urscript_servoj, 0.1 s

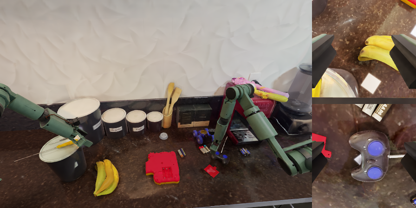R joints 150 -72 -98 -66 33 121 -32, 642 -318 66, -1 2 -100, 80 -60 -1, 74. L joints 41 61 -71 -118 -64 105 -15, 570 299 223, 31 -40 -86, -79 -61 0, 57. Torso joints 643. Base. Camera 98 -2 690, 85 0 -53, -1 -100 -1
servoj([2.6109, -1.2602, -1.7115, -1.1569, 0.5732, 2.1185, -0.5540]) # right
rq_move(6) # right
servoj([0.7090, 1.0583, -1.2450, -2.0646, -1.1089, 1.8297, -0.2660]) # left
rq_move(62) # left
set_torso([0.643])
set_base([0.000, 0.000, 0.0000])

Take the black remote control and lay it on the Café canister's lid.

servoj([2.5989, -1.2451, -1.7184, -1.1647, 0.5799, 2.1095, -0.5814]) # right
rq_move(0) # right
rq_move(57) # left
set_base([0.000, 0.000, -0.0003])
